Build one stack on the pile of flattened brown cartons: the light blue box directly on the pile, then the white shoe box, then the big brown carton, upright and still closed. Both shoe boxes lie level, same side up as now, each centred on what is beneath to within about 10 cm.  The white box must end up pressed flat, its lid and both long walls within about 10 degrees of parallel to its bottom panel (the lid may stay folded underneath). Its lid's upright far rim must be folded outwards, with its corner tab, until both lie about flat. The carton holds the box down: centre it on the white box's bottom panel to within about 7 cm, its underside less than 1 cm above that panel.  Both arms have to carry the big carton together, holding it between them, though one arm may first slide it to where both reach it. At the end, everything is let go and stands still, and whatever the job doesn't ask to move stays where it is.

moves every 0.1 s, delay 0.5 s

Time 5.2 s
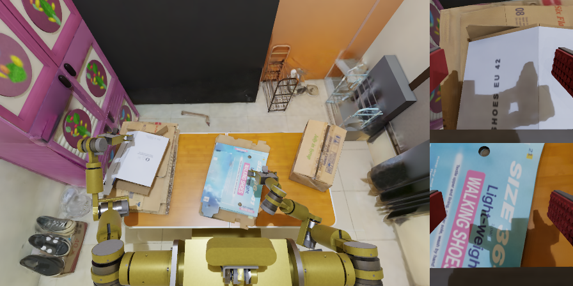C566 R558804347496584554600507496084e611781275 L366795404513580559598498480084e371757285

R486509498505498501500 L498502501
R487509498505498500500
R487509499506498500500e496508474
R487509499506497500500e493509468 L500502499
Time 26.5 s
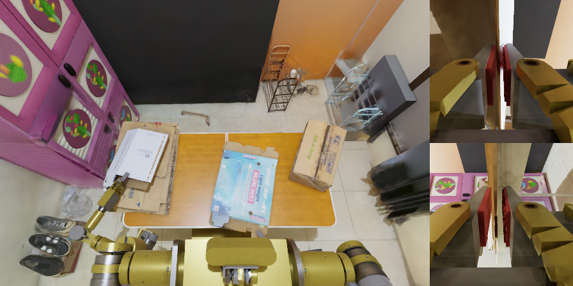C566 R555832269441503581502600498002e659775205 L376803343540515591507401514006e411789238

hold
R498478502501500501499 L500477500506499497494
R497456504503500502499 L500454501512499495494
R489454512 L499446506509495497495
R480458521 L498446510505491498496
R477458526 L500447511504490499496
R477459527 L500447512503490500496
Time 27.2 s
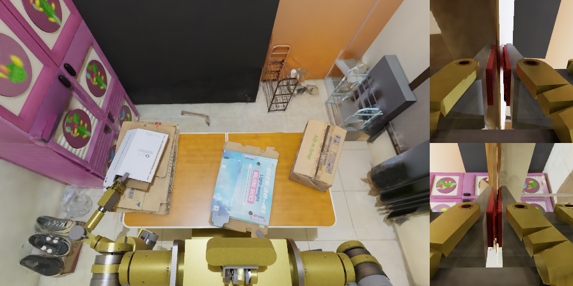C566 R555830270441503581502600498001e660775205 L375802343539514591506401513005e412789239

R485472518 L501469507502494500496
R494485508e496498489 L502490502e507497511
R497492505e495498488 L500500500e502498509
R497494505
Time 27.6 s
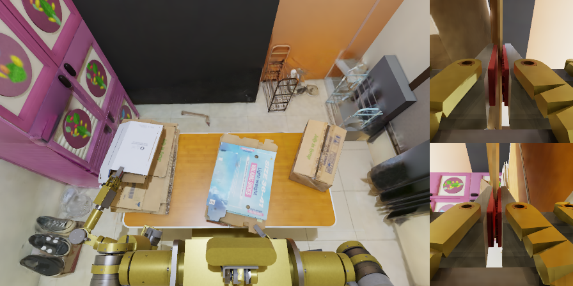C566 R548811278441501581501600499001e664771204 L375778347530502595501400502004e419788243

R497494504
R497495504
R497495504
R498495503
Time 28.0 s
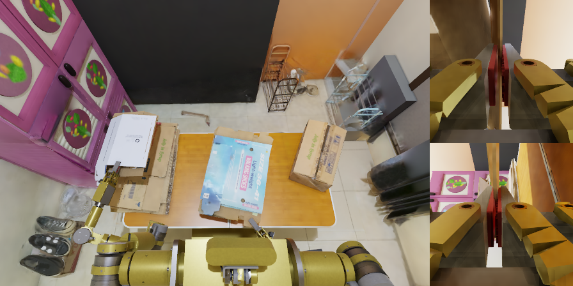C566 R543804281440501580500600499001e664771202 L375770348525501597500400501004e425787247

R498496502 Le502498509
R498496502 Le502498511
R498496503
R499497502
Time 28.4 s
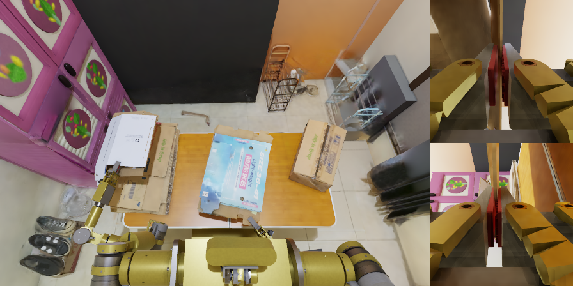C566 R542801283440501580500600499001e663771201 L375770348525501597500400501004e425787248

R499497502
R499497502
R499498502e497500495
R499498501e497500495 Le502497511
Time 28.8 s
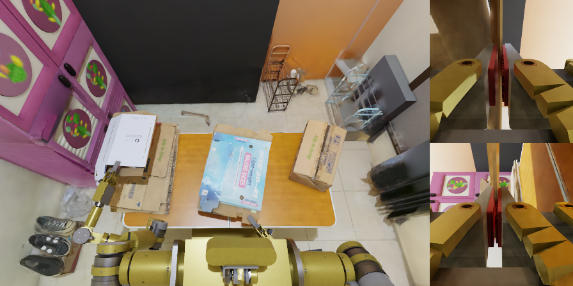C566 R541800285440501580500600499001e662771200 L375770349524500597500400500004e425787250

R499498501 Le502497512
R499498501
R499498502
R499498502
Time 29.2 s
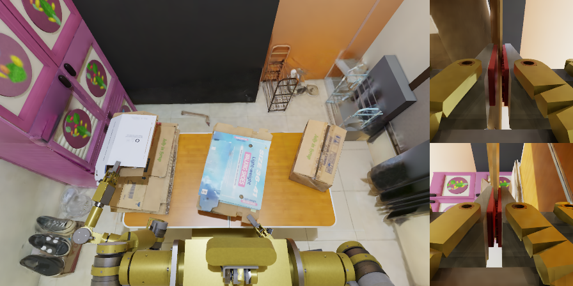C566 R540799285440501580500600499001e662771200 L375770348525501597500400501004e426786251

R499497501
R499497501 Le502497511
R499498501 Le502496512
R499498502
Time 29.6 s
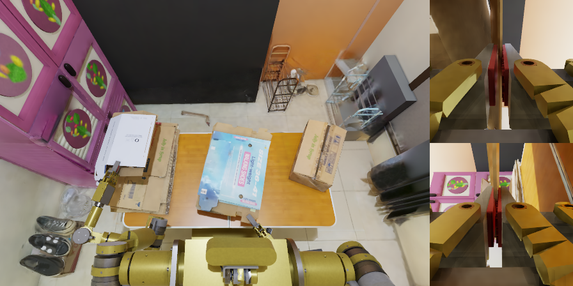C566 R540798285440501580500600499001e661771199 L375770349524500597500400500004e426786253

R499498501
R500499501
hold
hold
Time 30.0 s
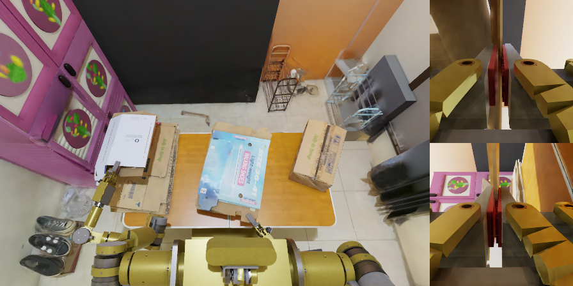C566 R539797286440501580500600499001e661771199 L375770349524500597500400500004e426785255

hold
hold
hold
R495502501500500501499e496504502
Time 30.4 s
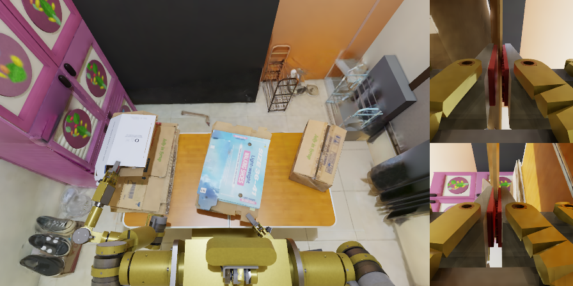C566 R539797286440501580500600499001e661771199 L375770348524501597500400500004e427785256

R480510504500497502499e487513508
R460517511499494502499e475524518
R441520518499492503500e463532530
R425520523500489504499e452536543
R412515527501487503500e444534555
